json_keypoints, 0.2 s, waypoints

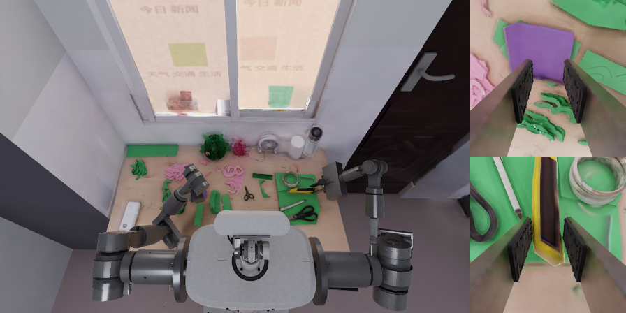R 450 -343 66, 8 54 -84, 100 -1 9, 29. L 431 246 87, 20 7 -98, -92 -34 -22, 28. Camera -137 15 1276, 55 3 -84, 2 -100 -3
{"right": {"points": [440.3, -407.6, 167.1, 425.6, -342.9, 64.3, 474.1, -343.2, 68.6]}, "left": {"points": [406.6, 237.6, 204.3, 409.3, 237.8, 82.0, 453.0, 254.0, 92.3]}}

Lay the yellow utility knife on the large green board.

{"right": {"points": [440.0, -407.5, 155.7, 439.7, -342.9, 54.0, 459.6, -343.1, 55.8]}, "left": {"points": [407.6, 241.4, 203.4, 409.9, 241.5, 81.1, 454.0, 257.9, 91.4]}}
